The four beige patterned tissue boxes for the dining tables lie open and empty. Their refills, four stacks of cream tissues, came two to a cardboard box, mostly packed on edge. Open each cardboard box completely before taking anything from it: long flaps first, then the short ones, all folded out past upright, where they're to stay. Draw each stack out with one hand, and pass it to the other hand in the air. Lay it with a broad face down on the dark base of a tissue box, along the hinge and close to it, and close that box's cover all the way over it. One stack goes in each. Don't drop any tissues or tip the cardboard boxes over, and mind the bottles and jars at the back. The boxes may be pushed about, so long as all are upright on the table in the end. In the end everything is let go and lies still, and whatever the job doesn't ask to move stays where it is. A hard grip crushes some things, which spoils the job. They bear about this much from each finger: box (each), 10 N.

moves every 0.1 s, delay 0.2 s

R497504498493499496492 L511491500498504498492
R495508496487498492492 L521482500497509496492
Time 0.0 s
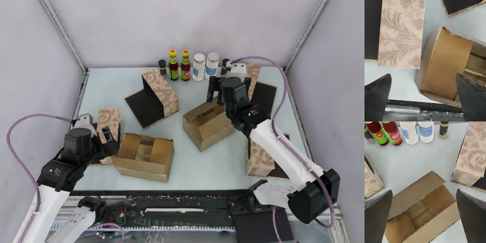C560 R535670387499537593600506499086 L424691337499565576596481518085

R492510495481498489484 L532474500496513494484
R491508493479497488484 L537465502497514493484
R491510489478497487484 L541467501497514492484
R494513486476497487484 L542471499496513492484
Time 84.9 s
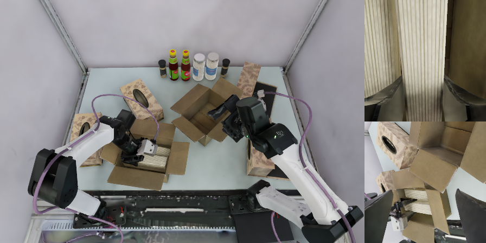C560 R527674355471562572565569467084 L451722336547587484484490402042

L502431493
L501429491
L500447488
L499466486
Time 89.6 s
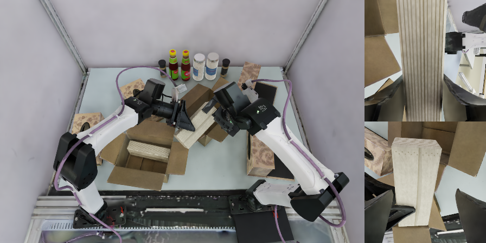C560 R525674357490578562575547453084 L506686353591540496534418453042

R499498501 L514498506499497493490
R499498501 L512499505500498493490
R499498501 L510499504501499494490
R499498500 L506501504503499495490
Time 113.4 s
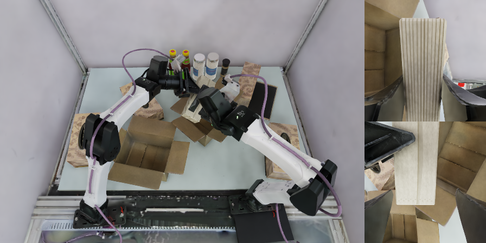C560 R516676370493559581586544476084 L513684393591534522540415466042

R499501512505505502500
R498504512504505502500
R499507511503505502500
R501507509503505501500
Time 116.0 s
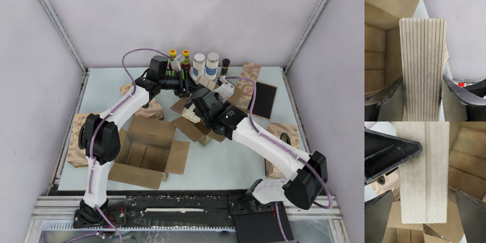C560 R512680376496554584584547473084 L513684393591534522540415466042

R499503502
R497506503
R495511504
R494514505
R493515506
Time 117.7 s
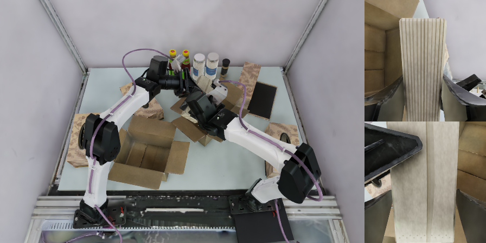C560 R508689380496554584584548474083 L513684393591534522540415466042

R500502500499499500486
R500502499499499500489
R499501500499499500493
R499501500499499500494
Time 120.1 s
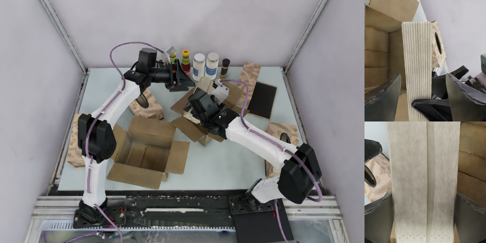C560 R515690381498557582585545471070 L502675398592531524538415464059

R541492504496496499500 L485502500497501502500
R539496503495495499500 L491509499496501502500
R538497503494495499500 L494510499497500502500
R537497504495495499500 L494510500497500502500
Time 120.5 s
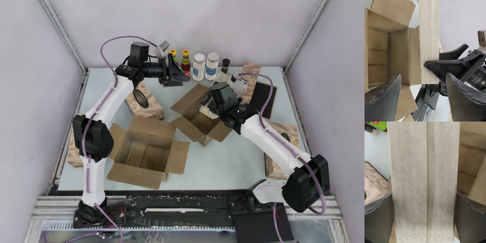C560 R531687384501560580584542467070 L499671398592531523537415463059

R535496505495494499500 L494510501497500502500
R534493507497494500500 L494509501497500502500
R534491508498494501500 L495508501498500502500
R534489511499494501500 L497506502
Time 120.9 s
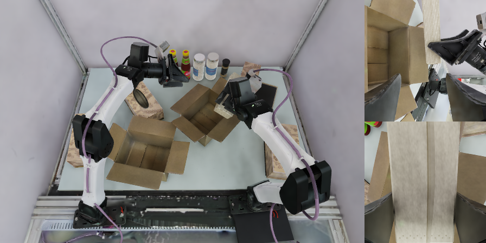C560 R546690386504566575586537463070 L498672398592532522538415464059

R533488513499494501500 L499505502
R532488515500493501500 L501503502
R532490517500493500500 L501502502
R532493517499493500500 L502501502
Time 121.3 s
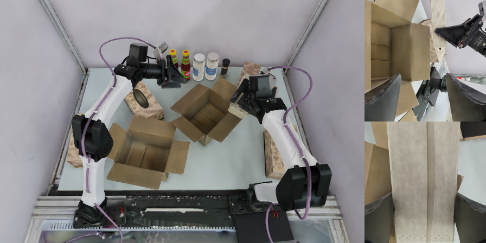C560 R560691387505570571586534461070 L497673397592533522539415465059

R533494517499493500500 L502502502
R533495518499493500500 L501502502
R534496518500494500500 L501504502
R533498518500494500500 L501505502
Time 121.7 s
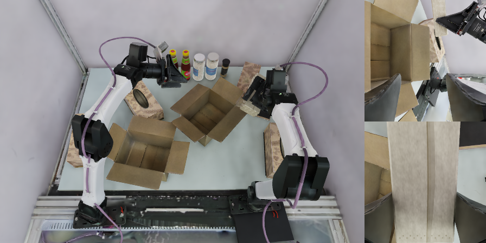C560 R573694390506574567587530460070 L497672397592533522539415464059

R533500518500494500500 L501505501
R520497515502494501500 L501504501
R517498515502494501500 L501502501
R513498514503494501500
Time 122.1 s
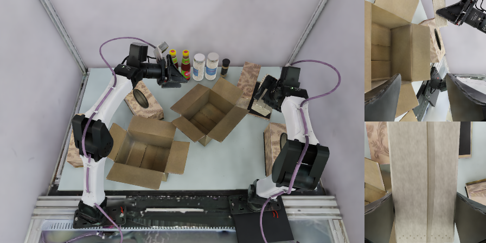C560 R585698393507577563588526459070 L497673398592533522539415465059

R515499516503495502500
R512496515504496502500
R508495516505496501500
R504493517506496501500
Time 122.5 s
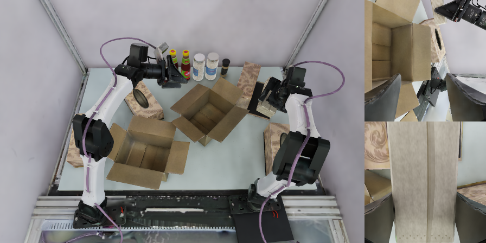C560 R590703393506580560588524460070 L497674398592533522539415465059

R503493517506496501500
R503496517506497502500
R504496516506497502500
R504496515506498502500
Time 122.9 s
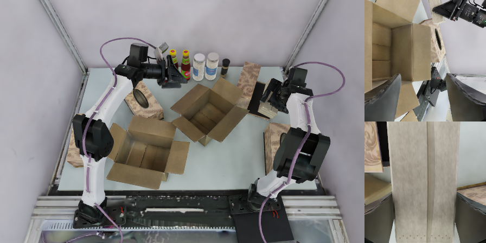C560 R591705394506581559589522461070 L497674398592533522539415465059

R503497515506498502500
R503499514505498502500
R501498512505498502500
R500497511504498502500
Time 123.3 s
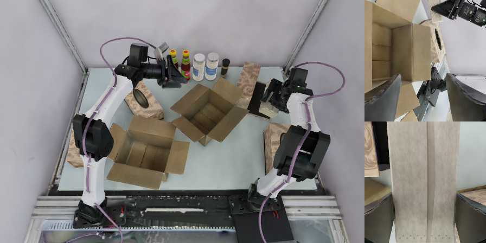C560 R593706395506580560590522461070 L497674398592533522539415465059

R500496510504498503500
R499496509504498503500
R499496509504498503500
R499495509505498503500
R499495509504498502500
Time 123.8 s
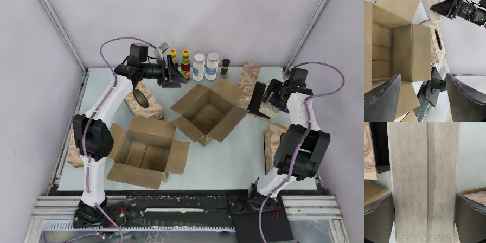C560 R593706395506580560590522462070 L497674398592533522539415465059

R499495507504499502500
R499496505
R499495504
R500496502
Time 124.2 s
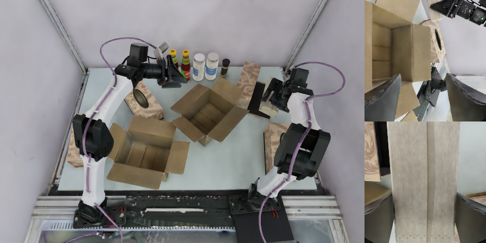C560 R593706397503578562590525464070 L497674398592533522539415465059

R500497501
R501497501
R501498501
R501497501
R501498501
R501498501
R501498500
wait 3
R503506511
R506512523499500500500
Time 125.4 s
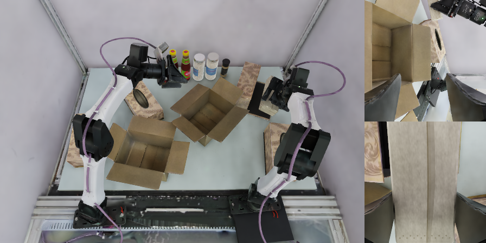C560 R593706398503578563590526464070 L497674398592533522539415465059

R508521532
R508529535
R504533530498499500500
R502533529
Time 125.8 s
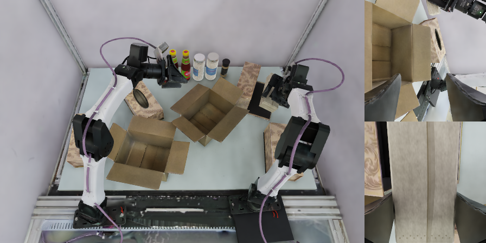C560 R596710406503578563589526464070 L497674398592533522539415465059

R500532527
R497534526
R492537520500499498500
R489539517
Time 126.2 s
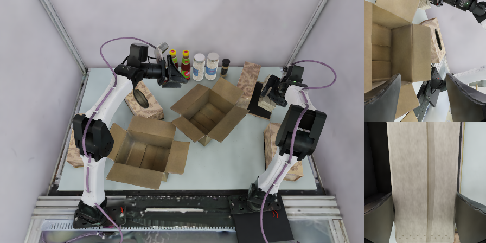C560 R598721413502579561589526463070 L497674398592533522539415465059

R490533512
R491527506
R493519500
R493515496
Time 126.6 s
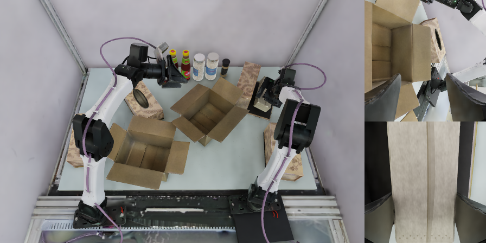C560 R596729418502578562590526464070 L497674398592533522539415465059

R493515494497500499500
R492516492496499500500
R493514492496499500500
R495510494497499500500
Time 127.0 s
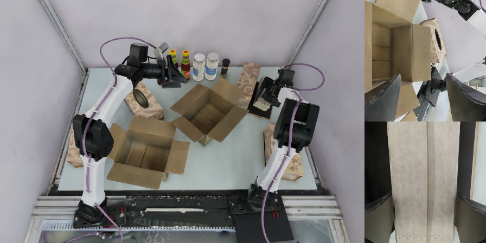C560 R596730419503578563590525464070 L497674398592533522539415465059

R498508497
R499508499
R499509501
R498511501
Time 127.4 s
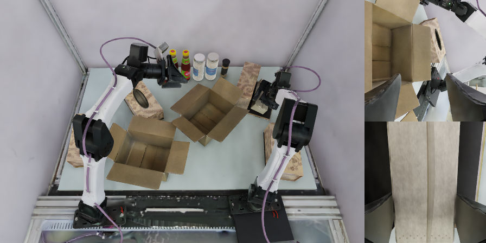C560 R594733417502579561590525464070 L497674398592533522539415465059

R498510500499500500514
R498508498498500501513
R499507496497500501511
R499508493496501501500
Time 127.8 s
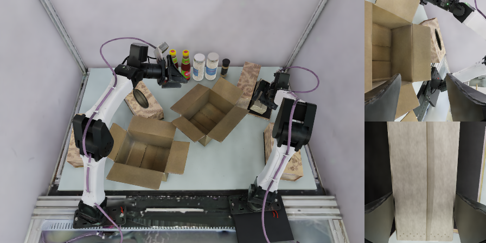C560 R594734419503577564590525465082 L497674398592533522539415465059

R499509492495501502500
R499509492495501502500
R500501491495500501500
R501492491495500501500
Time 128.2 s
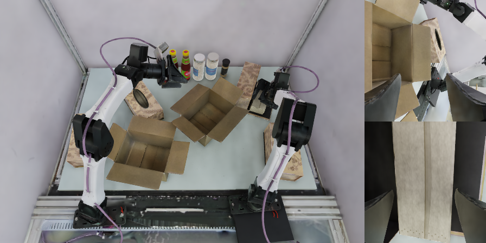C560 R594734420503577564590525465082 L497674398592533522539415465059

R502482492496500501500
R504472496
R507455498
R509442497
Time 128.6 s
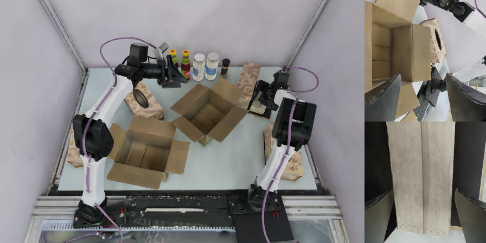C560 R593734417502580560590525464082 L497674398592533522539415465059

R511430495
R513423494503500499500
R513422492503499499500
R511427489
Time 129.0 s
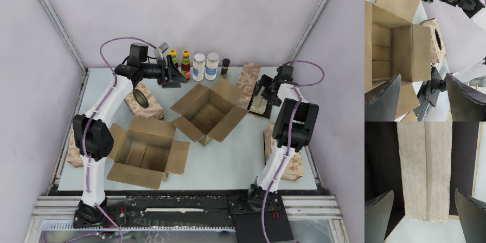C560 R595722419503580560589525462082 L497674398592533522539415465059

R507449486
R503468485
R500483485498498501500
R500486488
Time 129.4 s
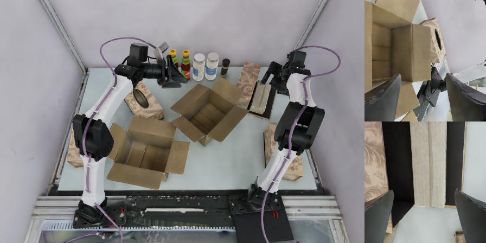C560 R598707419504579562589525462082 L497674398592533522539415465059

R501484492
R502483495
R502483498503499499500
R501487501503499499500
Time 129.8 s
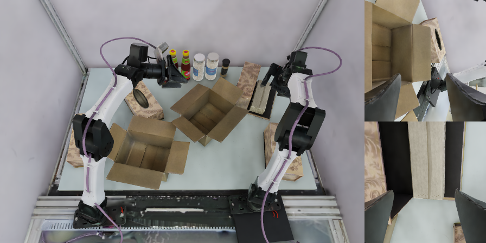C560 R598706416502581559589525463082 L497674398592533522539415465059

R500495502
R500502502
R500505501
R501505501
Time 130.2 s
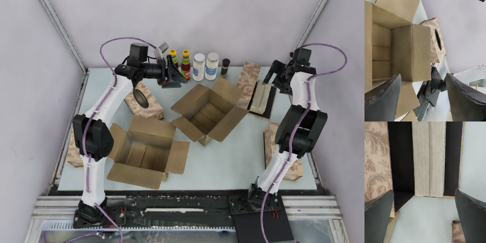C560 R598702416502579561590525464082 L497674398592533522539415465059

R501505501
R501505501
R500505501
R501505501
R500505501
R500505501
R500504501
R491501510500503499492
R481498519502506497492
R472495527503509496484
R465492532504510495484
R465490534505512495484
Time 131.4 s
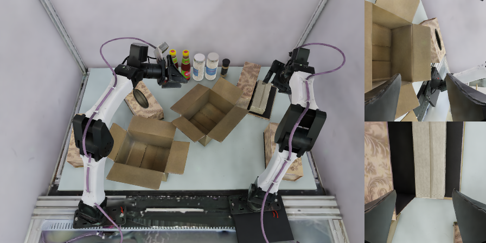C560 R595702419505579561590524462072 L497674398592533522539415465059

R471491534506514495484
R474494532505516495484
R475496532505516494484
R474497531505516494484
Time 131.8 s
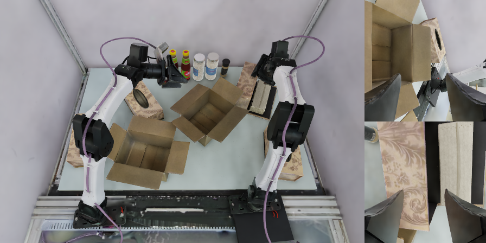C560 R583700429512576563588522458047 L497674398592533522539415465059

R473499529505516494484
R473503526504517494484
R474506525503517494484
R476513522503517494484
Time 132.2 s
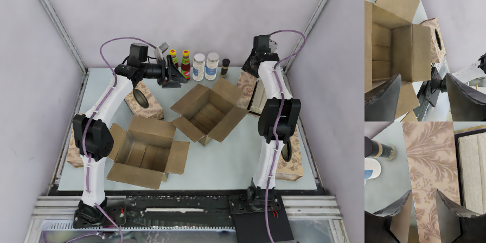C560 R572700440521572566585520451026 L497674398592533522539415465059

R477519520502516494487
R484529512502516494490
R490534509503516494493
R499539502502514495500
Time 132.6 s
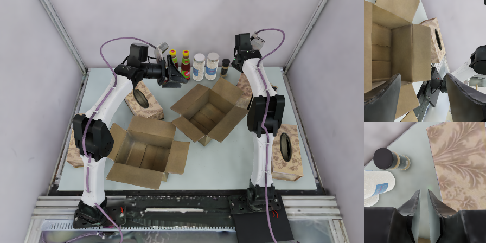C560 R563705448531569566580519443003 L497674398592533522539415465059

R505542501503511496500
R514531497503508496500
R520517495503506497500
R528493493505505497500
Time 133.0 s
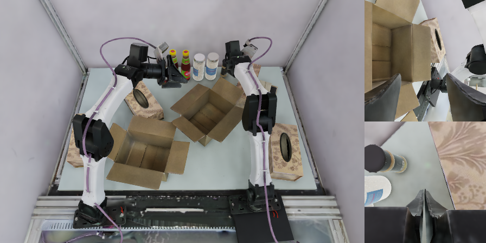C560 R562718447537569562576515437000 L497674398592533522539415465059

R536472493507505498500
R543459490507504498500
R547454486506503498500
R548458484505503497500
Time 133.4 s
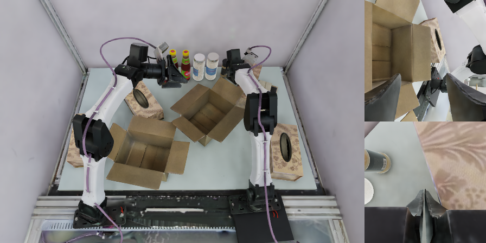C560 R568721445538569561575515436000 L497674398592533522539415465059

R544464483503501497500
R539470482502500497500
R538474482
R539478480
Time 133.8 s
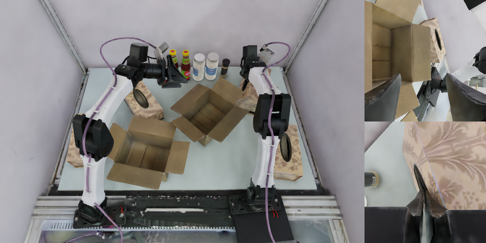C560 R582713442541567562573516434000 L497674398592533522539415465059

R540481480502500498500
R539483481503499498500
R537484483504499499500
R529476486504498499500
